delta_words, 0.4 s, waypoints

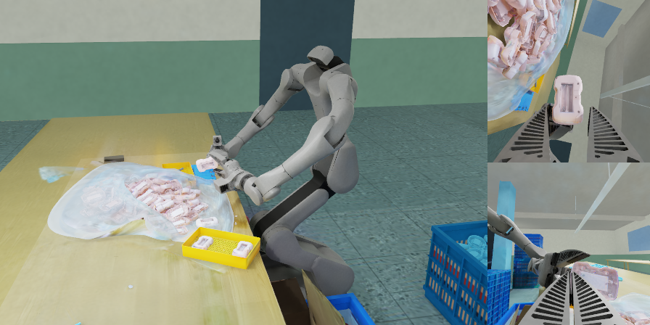R -109 632 1745, 6 -22 -97, -100 0 -6, 2. L -123 629 1724, -56 -5 82, -20 -96 -19, 73. Camera 839, 0 34 94, 100 0 0

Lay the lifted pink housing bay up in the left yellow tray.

R right 0 tipaway 0 close 2 L right 1 down 2 near 1 tipaway 0 open 1
